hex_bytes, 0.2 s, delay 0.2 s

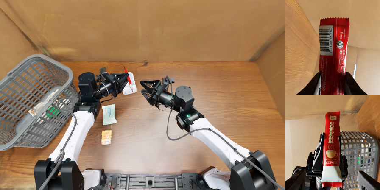R 0 558 335, -86 6 51, 0 99 -12, 61. L -79 563 390, 74 19 65, 9 -98 18, 25. Camera 858, -1 88 47, 100 1 0

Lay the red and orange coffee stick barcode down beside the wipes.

7B380F8A580080080068D80E7FC80080981680DC7C
